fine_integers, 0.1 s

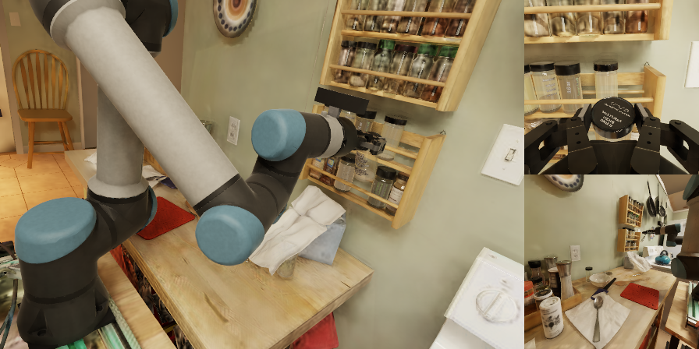R 518 -258 402, 100 -4 -8, -4 -100 -1, 48. Camera -90 -532 534, 69 62 -38, 71 -68 17
51781,-25818,40219,22958,-476,21137,4785

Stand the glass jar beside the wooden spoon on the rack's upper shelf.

51863,-26339,40921,22707,-466,21400,793
